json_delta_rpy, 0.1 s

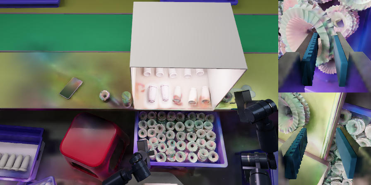R 550 -468 81, 40 7 -91, -89 -21 -41, 30. L 327 8 -144, 30 -25 -92, -95 -15 -27, 15. Camera 74 48 1158, 46 2 -89, 2 -100 -1

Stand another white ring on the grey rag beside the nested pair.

{"right": {"position": {"x": -27.7, "y": 3.1, "z": -3.4}, "rotation": {"roll": 0.6, "pitch": 1.9, "yaw": -0.5}, "grip": 0.31}, "left": {"position": {"x": 4.4, "y": 15.8, "z": 22.4}, "rotation": {"roll": 0.4, "pitch": -0.9, "yaw": -0.6}, "grip": 0.00}}
